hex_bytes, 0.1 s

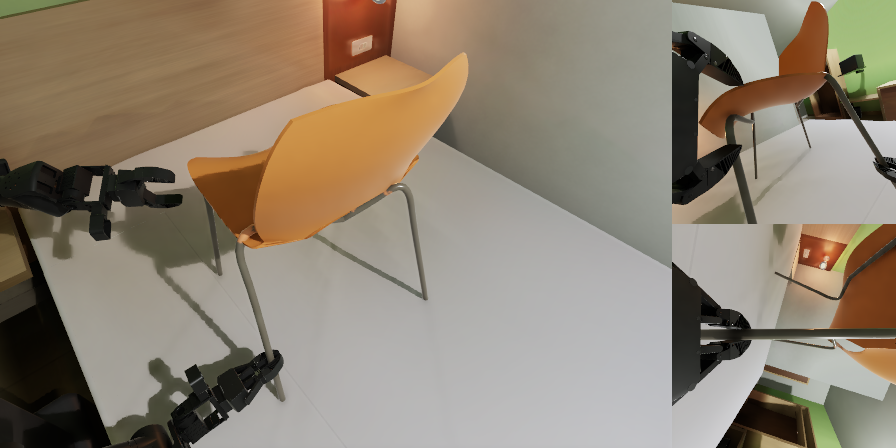R -145 905 380, 79 -6 61, 58 -28 -77, 14. L -362 597 666, 98 15 16, -19 94 28, 94. Camera 1042, 0 73 68, 100 0 0

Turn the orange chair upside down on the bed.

83580E81680A7E37FCFFF8007B58018247F3842000
